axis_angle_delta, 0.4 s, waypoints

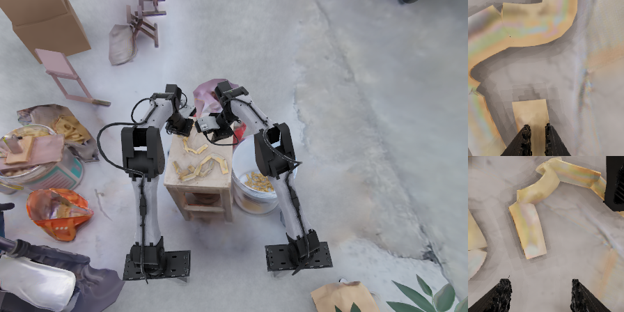R 454 45 63, -2 51 -86, 93 33 18, 42. L 506 151 19, 16 -18 -97, -39 -92 11, 11. Camera -126 -10 874, 51 -3 -86, -6 -100 0

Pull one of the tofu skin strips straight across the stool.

right position: 0.2 0.2 -0.1; rotation: -0.22 -0.96 -0.15 0.8; gripper: 4.1
left position: -0.1 0.1 -0.2; rotation: 0.05 0.95 -0.32 0.4; gripper: 0.0
